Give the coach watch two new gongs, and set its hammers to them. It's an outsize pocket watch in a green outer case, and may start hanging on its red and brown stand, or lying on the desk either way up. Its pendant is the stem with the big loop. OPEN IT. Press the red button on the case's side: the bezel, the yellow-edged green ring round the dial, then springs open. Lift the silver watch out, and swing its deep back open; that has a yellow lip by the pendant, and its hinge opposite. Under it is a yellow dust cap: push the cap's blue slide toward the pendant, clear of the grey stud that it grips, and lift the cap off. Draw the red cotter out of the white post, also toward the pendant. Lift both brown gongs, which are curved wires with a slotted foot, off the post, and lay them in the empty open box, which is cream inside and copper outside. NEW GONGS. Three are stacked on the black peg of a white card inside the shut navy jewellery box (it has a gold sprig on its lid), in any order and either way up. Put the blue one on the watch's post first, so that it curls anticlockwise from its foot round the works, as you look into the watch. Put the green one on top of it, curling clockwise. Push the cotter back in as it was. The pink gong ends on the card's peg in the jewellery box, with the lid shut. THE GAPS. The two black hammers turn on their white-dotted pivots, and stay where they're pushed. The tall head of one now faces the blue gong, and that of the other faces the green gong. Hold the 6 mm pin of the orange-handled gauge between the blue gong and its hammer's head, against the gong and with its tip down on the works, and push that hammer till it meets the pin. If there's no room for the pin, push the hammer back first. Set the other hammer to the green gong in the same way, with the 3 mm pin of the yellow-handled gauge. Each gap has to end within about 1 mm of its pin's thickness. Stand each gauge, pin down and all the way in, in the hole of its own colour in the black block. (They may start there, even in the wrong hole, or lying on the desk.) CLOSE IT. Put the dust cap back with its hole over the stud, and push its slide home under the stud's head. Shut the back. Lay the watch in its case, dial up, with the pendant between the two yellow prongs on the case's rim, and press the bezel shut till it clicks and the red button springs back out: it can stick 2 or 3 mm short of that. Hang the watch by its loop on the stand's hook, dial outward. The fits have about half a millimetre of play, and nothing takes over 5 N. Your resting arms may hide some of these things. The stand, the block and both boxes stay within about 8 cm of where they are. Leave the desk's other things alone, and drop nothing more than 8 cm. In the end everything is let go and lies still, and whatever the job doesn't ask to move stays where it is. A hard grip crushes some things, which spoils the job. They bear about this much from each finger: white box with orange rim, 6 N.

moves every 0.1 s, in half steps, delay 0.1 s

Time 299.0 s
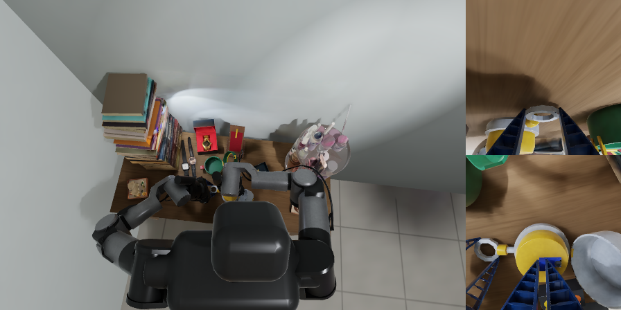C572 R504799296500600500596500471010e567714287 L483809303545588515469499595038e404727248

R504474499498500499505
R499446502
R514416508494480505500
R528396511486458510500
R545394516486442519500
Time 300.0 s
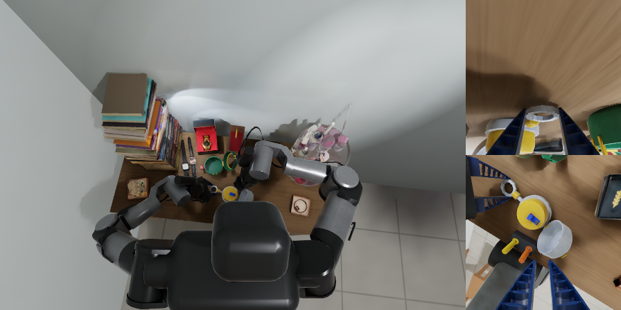C572 R521769296479597487581525552016e596699280 L483809303545588515469500595038e404727248

R551542470546450533500e618516388
R545562463555458533500
R540574452553466527500
R536580450550478522500
R520584456531488514500
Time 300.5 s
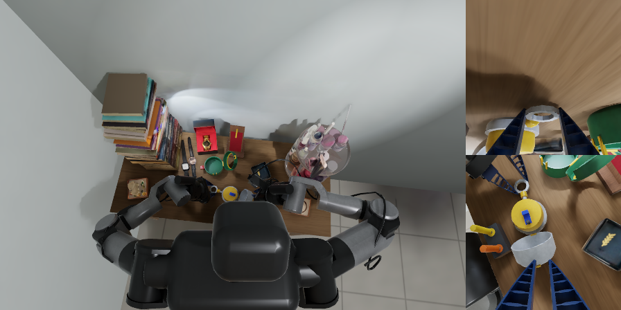C572 R531783292452585523549504587016e618702255 L483809303545588515469500595038e404727248

R514588460513494506500
R498564485507498504500
R494544492
R474500504
R463468512
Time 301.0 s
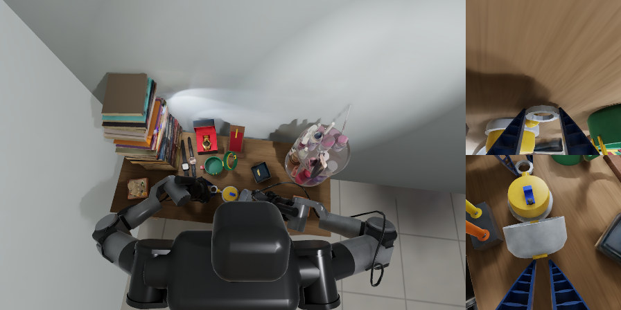C572 R531798286451583527547500588016e619709245 L483809303545588515469500595038e404727248

R448452520
R447454523
R439460523
R436470524
R434480524
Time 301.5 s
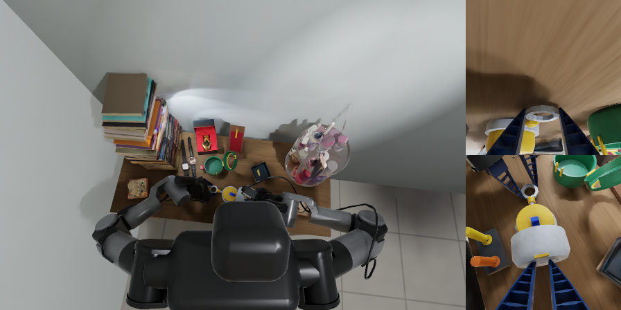C572 R518789290450583527547500588016e613715251 L483809303545588515469500595038e404727248

R436490524
R439500523
R441506522
R455510518
R464512514
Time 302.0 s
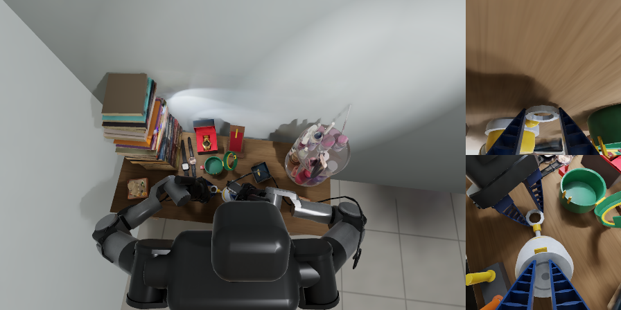C572 R504790295449582527547500588016e602724258 L483809303545588515469500595038e404727248

R471516512
R472518510
R479516508
R483514507
R488510507
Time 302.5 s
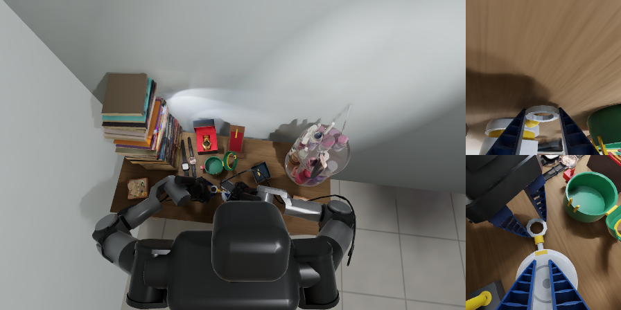C572 R499795297450582527547500588016e596728260 L483809303545588515469500595038e404727248

R490508505
R493502504
R495498503
R497496503
R499496504
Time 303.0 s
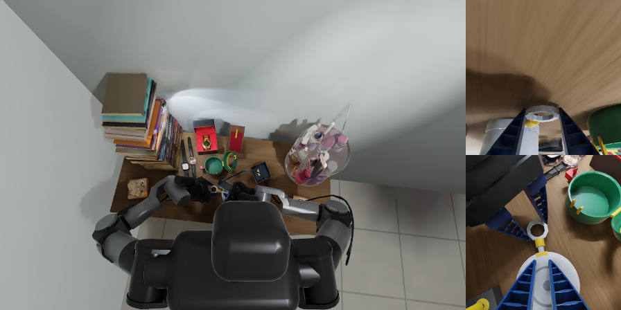C572 R497796298450582527547500588016e594729260 L483809303545588515469500595038e404727248

R499496504
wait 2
R499502502
R500504500
R502508501
R501510498
R501512496
R502514494
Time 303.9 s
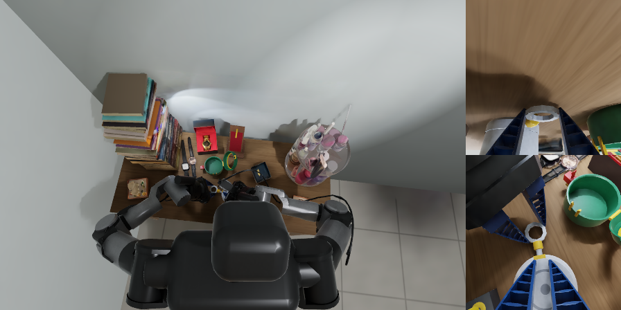C572 R496797299449581528547499588016e594729260 L483809303545588515469500595038e404727248

R504512495
R500500500500500500500
hold
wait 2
R503478497498500499540 L500500500500500500540
R506454494497500497540 L500500500500500500540
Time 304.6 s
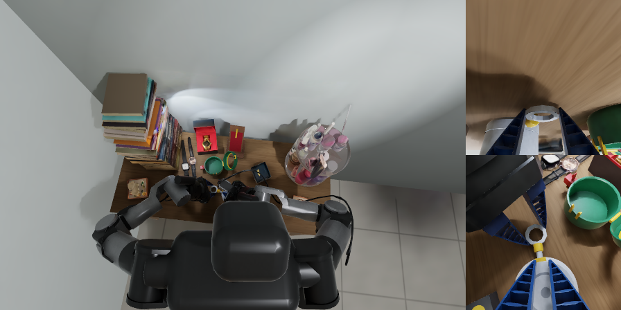C572 R497796298449581527547500588029e591729263 L483809303545588515469499595048e403726248

R501442496491504483540 L489476496501500498540
R495444494485506466540 L475452492501500498533
R483436495481508452540 L452452492513502500519
R483434493476512442523 L438464490525504499507
R484442497477522445508 L440478486523504501500
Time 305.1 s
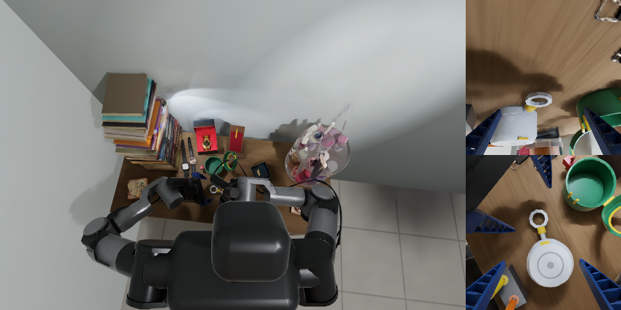C572 R498783294484598513554497584100e575723276 L474800302546586523470490595100e397720243

R490454499478530449500 L450484487519504500500
R504494501483540468500e422458529 L475490494511502499500
R513526506490548484500e477476514 L491500495
R530560511498546501500 L504496499
R529580509502544515500 L502498499
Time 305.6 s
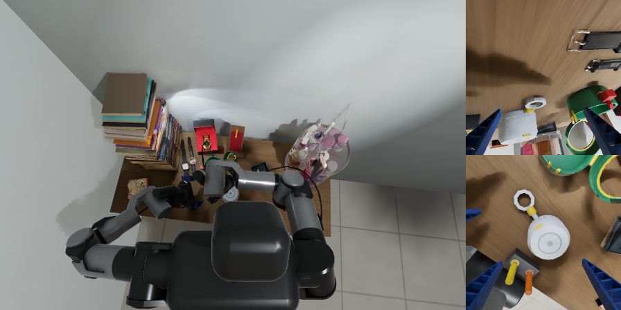C572 R499784295508600501580493560100e556717285 L467798300546584529472483594100e391714236

R529570501500532515500
R518548495499520510500e545504495
R507522498498510506500e524490505
R508506502
hold
